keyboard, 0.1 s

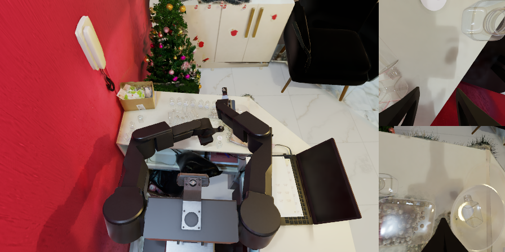R 234 1139 744, 30 86 42, 95 -30 -8, 0. L 88 1164 549, 0 100 1, 29 1 -96, 46. Camera 1211, 1 88 48, 100 -1 0

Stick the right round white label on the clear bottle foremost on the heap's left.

L> d8 r1 w4 e2 l3 x5
